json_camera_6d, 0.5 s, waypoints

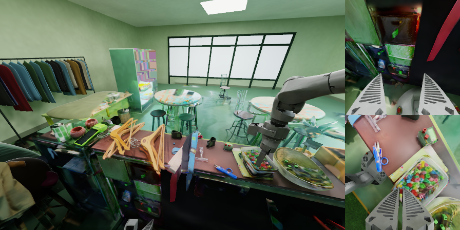R 445 248 617, -1 89 45, 74 -30 60, 9. L -176 592 661, 0 24 97, 100 1 0, 119. Base. Camera 597, 0 -89 -46
{"right": {"position": [0.445, 0.248, 0.617], "rotation": [-0.672, -0.339, 0.658, 0.741, -0.302, 0.600], "gripper": 0.009}, "left": {"position": [-0.176, 0.592, 0.661], "rotation": [0.015, -0.972, 0.236, 1.000, 0.014, -0.004], "gripper": 0.119}, "base": [0.000, 0.000, 0.000]}

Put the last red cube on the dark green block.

{"right": {"position": [0.445, 0.233, 0.611], "rotation": [-0.672, -0.341, 0.657, 0.741, -0.305, 0.598], "gripper": 0.000}, "left": {"position": [-0.176, 0.592, 0.661], "rotation": [0.015, -0.972, 0.235, 1.000, 0.014, -0.004], "gripper": 0.119}, "base": [0.000, 0.000, 0.000]}
